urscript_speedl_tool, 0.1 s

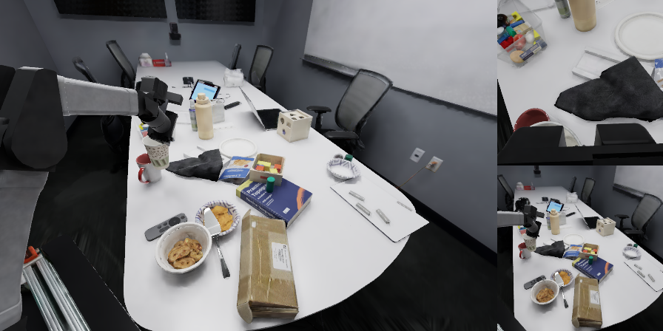R -279 367 615, -6 69 73, 98 18 -9, 5. Camera 580, 2 59 80, 100 -4 0

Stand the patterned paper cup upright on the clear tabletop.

speedl(in_tool([-0.069, 0.020, -0.012, -0.04, 0.00, -0.02]), a=5)
rq_move(246)
